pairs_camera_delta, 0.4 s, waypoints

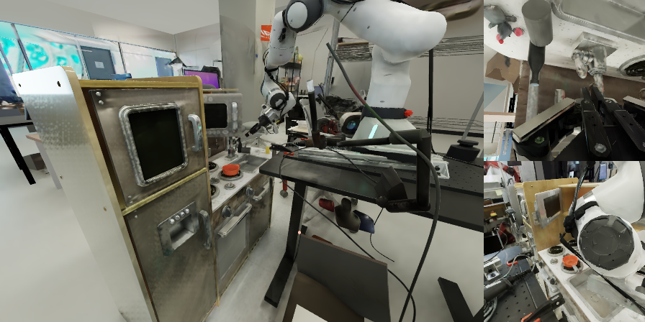R 36 -168 1121, -74 56 36, -15 38 -91, 9. Camera 428, 0 -92 -38

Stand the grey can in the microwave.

position x=+20 y=+27 z=+63 rotation rx=-4.7 ry=+11.1 rz=-19.9 grip=+41
